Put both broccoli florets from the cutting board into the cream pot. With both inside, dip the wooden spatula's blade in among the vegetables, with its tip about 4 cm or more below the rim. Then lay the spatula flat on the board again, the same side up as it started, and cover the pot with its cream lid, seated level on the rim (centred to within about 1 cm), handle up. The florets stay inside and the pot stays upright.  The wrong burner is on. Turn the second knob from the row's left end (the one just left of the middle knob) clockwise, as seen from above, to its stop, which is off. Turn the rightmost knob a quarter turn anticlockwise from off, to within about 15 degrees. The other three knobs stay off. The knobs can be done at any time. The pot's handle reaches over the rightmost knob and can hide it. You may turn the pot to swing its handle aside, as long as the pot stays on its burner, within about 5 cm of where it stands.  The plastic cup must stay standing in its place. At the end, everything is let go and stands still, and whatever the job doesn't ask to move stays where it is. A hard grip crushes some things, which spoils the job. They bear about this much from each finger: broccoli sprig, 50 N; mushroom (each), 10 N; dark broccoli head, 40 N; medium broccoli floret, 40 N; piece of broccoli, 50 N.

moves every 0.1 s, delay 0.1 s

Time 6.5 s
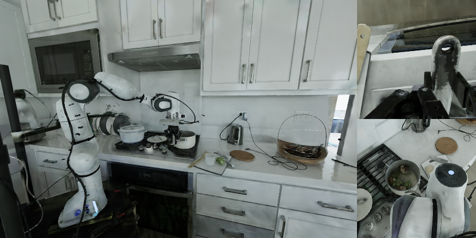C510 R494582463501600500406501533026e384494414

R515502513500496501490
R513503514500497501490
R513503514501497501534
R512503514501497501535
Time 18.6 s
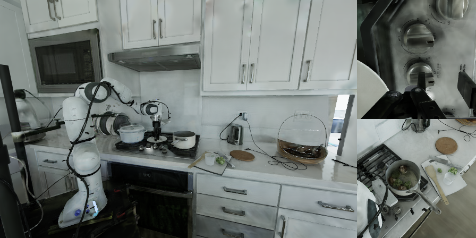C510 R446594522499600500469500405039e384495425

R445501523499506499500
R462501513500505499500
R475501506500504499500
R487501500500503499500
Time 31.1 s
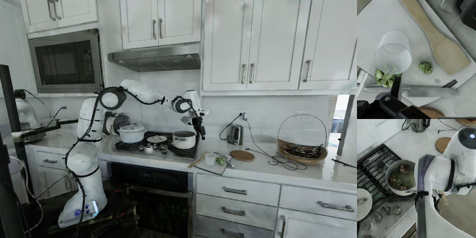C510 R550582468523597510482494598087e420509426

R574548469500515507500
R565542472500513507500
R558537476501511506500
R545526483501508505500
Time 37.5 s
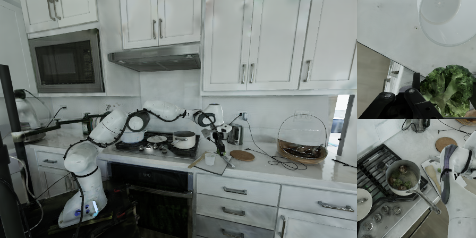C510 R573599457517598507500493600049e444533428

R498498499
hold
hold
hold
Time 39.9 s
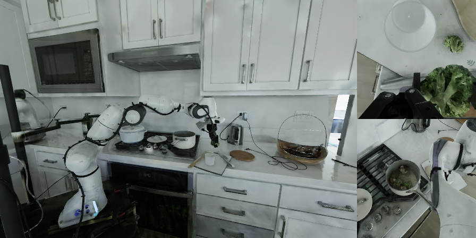C510 R562583472518598506493495600049e435523432

R436456560498492501490
R434465561497492501490
R434477562497492501490
R434486564497491501490
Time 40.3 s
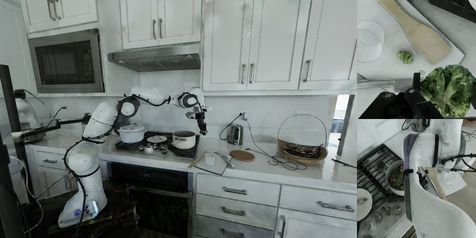C510 R544570493518598506485497599049e424514435

R437495561497491501490
R441500557497492501490
R454516543498494501490
R466529532499495500490
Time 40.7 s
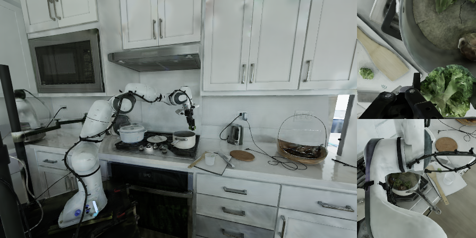C510 R525569513517599504476500597048e417510438

R482547516
R494558506
R500564500
R502564499
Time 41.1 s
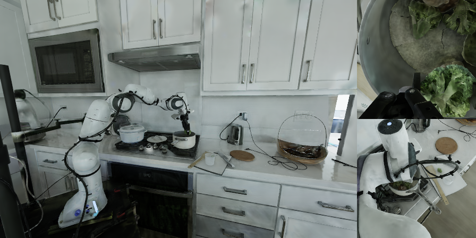C510 R519585517516599504473501596048e415509440

R504555500
R506546501
R507533501
R508525502
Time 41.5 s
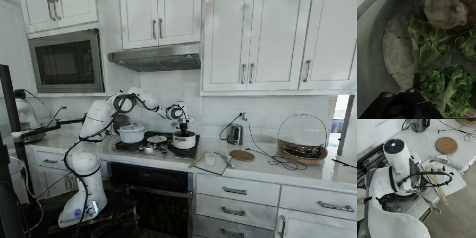C510 R518601516515599503473501596048e416510440

R509514502
R509506503
R510501503501501499521
R510500503501501499521
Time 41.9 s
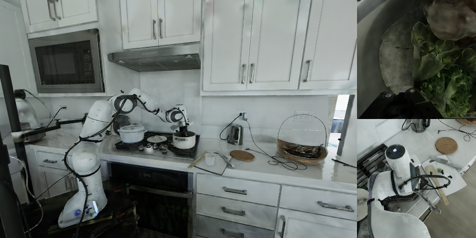C510 R518604516516599503473501596048e416510440

R510500503501501499521
R510500503501500499514
R509500504
R508500504
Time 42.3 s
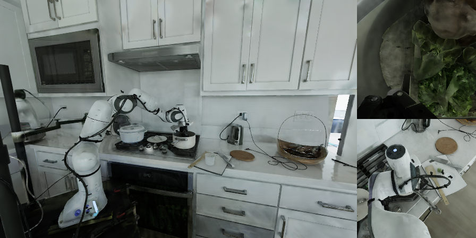C510 R519604516516599504474501597069e417510440

R507501504
R504501504
R502500503
hold
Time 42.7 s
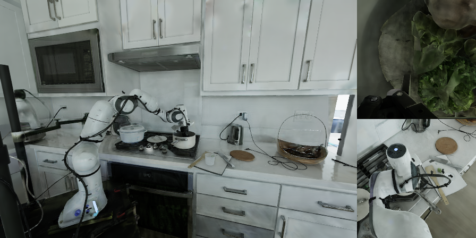C510 R521605516517599504474500597069e418511441

hold
hold
R498500500
R498500499
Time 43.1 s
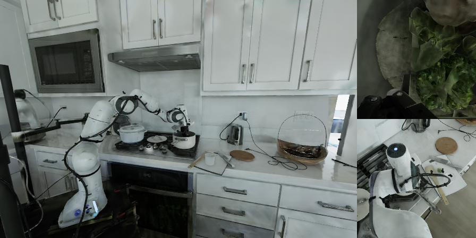C510 R521604517517598504474500597069e418512441

R499500498
R499500498
R499500498
R498500499
R498500499
R498500499
R498500499
R498500499
R498500499
R498500499
R498500499
R499500499
R499500498
R498494499
R499487499
R499468499
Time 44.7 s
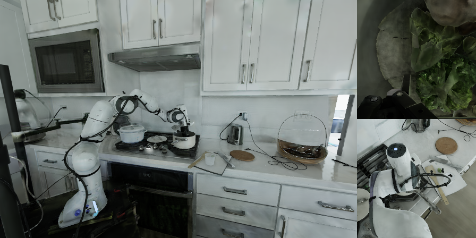C510 R521604517516599504473500596069e417511441

R499450499
R500429500
R500415501
R505421499502499500490
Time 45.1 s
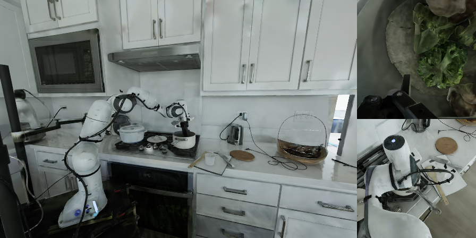C510 R520588516517599503473501596069e415509439

R509432496503497500490
R522460486506492501493
R534482478508488501500
R549501466511483501500
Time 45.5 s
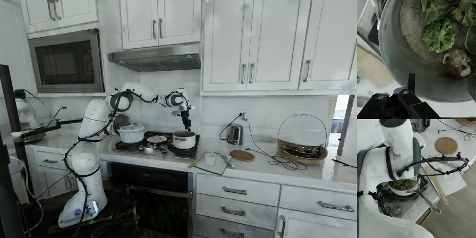C510 R524571512517598507467499595059e415507436

R559511459513479500500
R567521458515478499500
R571528459516478498500
R569541464514481498500
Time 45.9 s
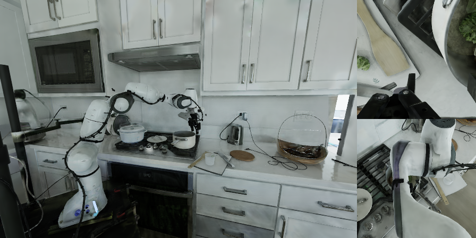C510 R539575495512597521448488585059e422511430

R566551469512484497500
R558555479510488497500
R550554487508492497500
R539540496506495497500
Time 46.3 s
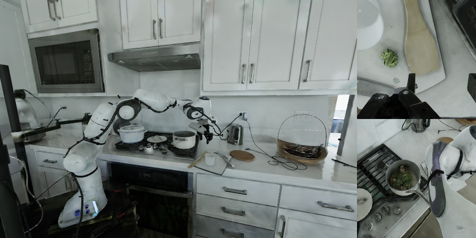C510 R554592482508595531437481575059e433519426

R530527501505497497500
R522511506504498497500
R517501508504500497500
R514497508504500497500
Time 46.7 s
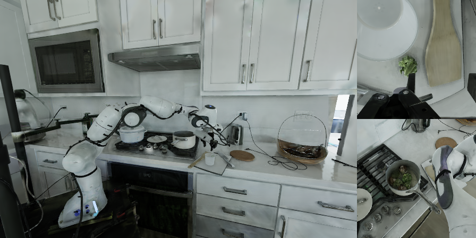C510 R558599480507594533434480573059e438524425

R512496508503501497500
R511498507503501498500
R511499506503501498500
R509501505
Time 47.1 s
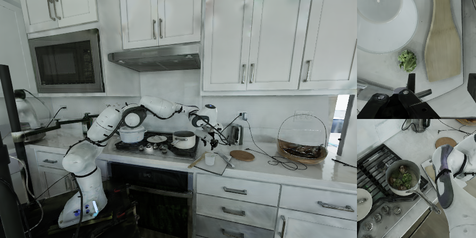C510 R560598482509593535434479572059e439525425

R507502503
R504502502
R502500501
hold
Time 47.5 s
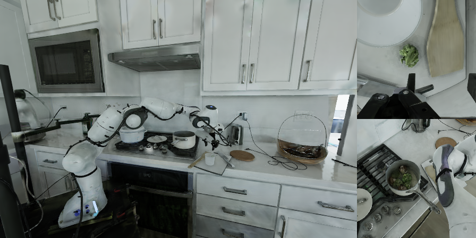C510 R562599482509593536434479573059e440526425

hold
hold
hold
R498500500
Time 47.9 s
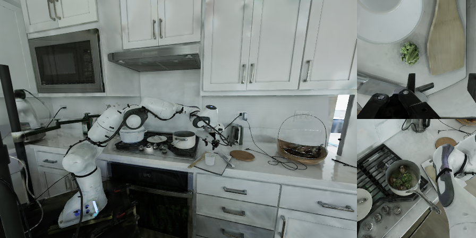C510 R562599482510593536434479572059e440527425

R498500500
R498500500
R498500500
R498500499
R498500499
R498500499
R498500499
R498500499
R498500499
R498500499
R502504494
R505507489
R510518483
R514527480
R514535486
R514538494
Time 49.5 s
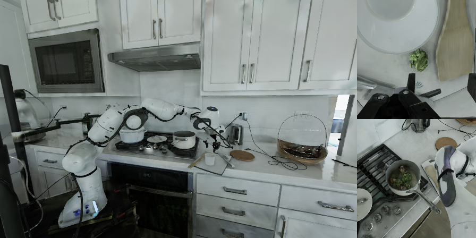C510 R563604478509593535435479573059e441528425

R513533502
R512528506
R511521507
R511517507
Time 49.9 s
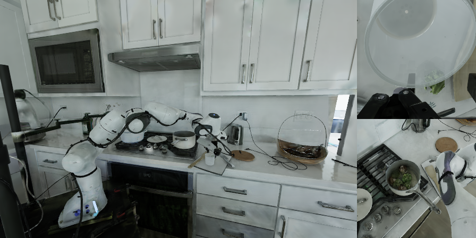C510 R564613477508594535435479573059e444532424

R510511506
R510506505
R510503504501500498460
R509502504501500498460
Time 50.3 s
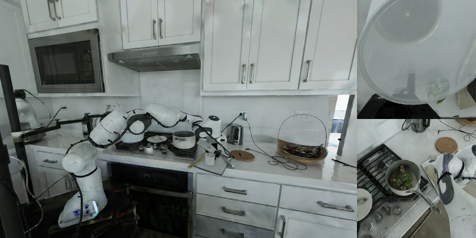C510 R564616478508594534435479573056e445533425

R509502504501500498460
R509502503501500498460
R508502503501500499464
R506502502500500499474
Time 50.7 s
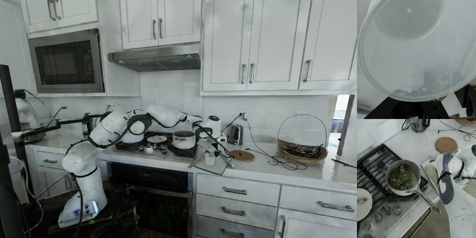C510 R566616479509593535434479573016e445534425

R504501501500500499484
R502501500500500500485
R500496498500500500485
R499491497499500500485
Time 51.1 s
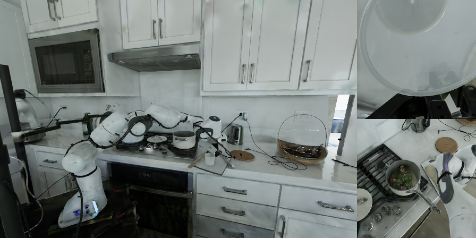C510 R567616479510593536434479573015e446535425

R497477493
R495465490
R492455487
R488449483
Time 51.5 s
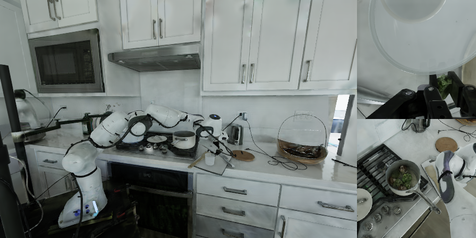C510 R569610479512592536434480572015e445534425

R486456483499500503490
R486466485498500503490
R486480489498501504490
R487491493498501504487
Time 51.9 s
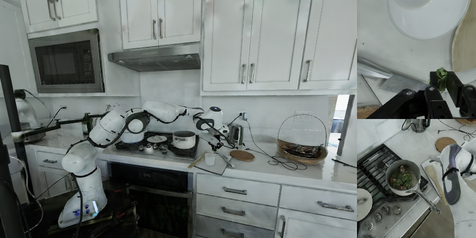C510 R568599476512592536433480572003e444531424

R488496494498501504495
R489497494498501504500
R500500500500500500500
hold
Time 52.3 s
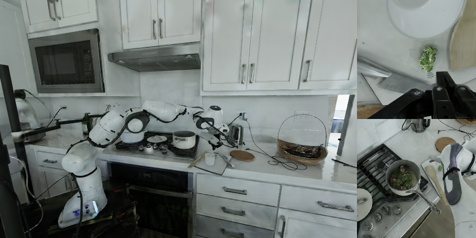C510 R568599476511592536433480572000e443531424

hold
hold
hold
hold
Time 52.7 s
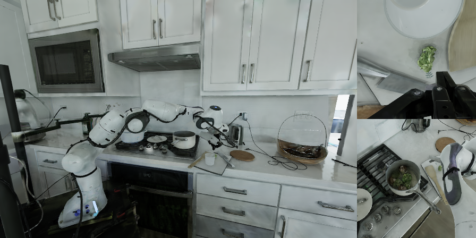C510 R568599476511592537433480571000e443531423

R501500499500500500540
R501500499500500500540
R500500500500500500540
R500501500500500500530
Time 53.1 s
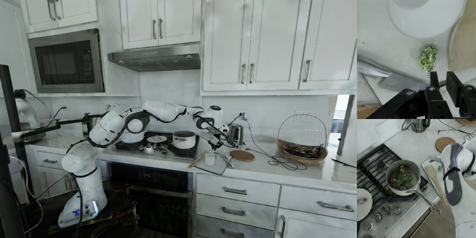C510 R568599476511592537433480571027e443531423

R501500501498503499521
R501500501496506499512
R503500503491515497500
R502501505486522496500
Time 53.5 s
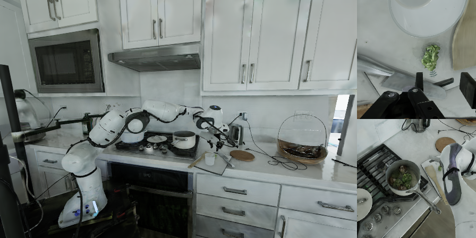C510 R570598476514593534437483575043e443531425

R501507506484524496500
R498511505484523497500
R497519502489517498500
R499526497493512498500
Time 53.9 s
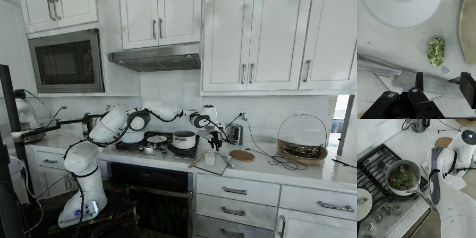C510 R571601480524596516454497589043e442532431

R501532494496507499500
R502535493497505500500
R501532495498503500500
R500526497
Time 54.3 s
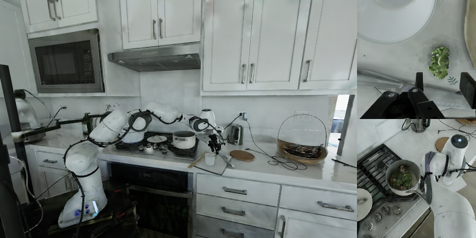C510 R573611480525596512458499591043e443534434

R500520498
R499516498
R498510498
R497506497
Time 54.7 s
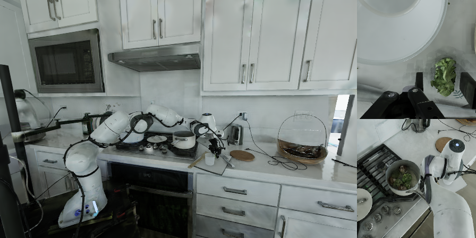C510 R573617481525596513458499591043e444537434

R497503497498501500460
R497502496498501500460
R497501496498501500461
R497501496499502500470
